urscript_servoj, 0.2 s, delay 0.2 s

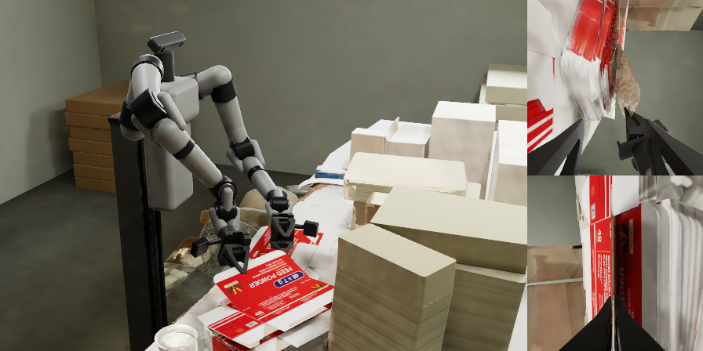R joints -73 53 -107 -93 -110 -46 -66, 419 -431 111, 60 -72 -34, -32 17 -93, 2. L joints -13 11 -49 -81 105 19 -11, 448 -188 79, 42 -91 -4, 6 -1 100, 49. Camera 926 -1647 841, -33 88 -34, 94 35 0
servoj([-1.2760, 0.9323, -1.8703, -1.6269, -1.9127, -0.8089, -1.1514]) # right
rq_move(250) # right
servoj([-0.2223, 0.1978, -0.8548, -1.4174, 1.8326, 0.3387, -0.1984]) # left
rq_move(116) # left

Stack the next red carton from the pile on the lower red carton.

servoj([-1.2956, 0.9509, -1.8790, -1.6451, -1.9230, -0.8140, -1.1361]) # right
rq_move(255) # right
rq_move(114) # left
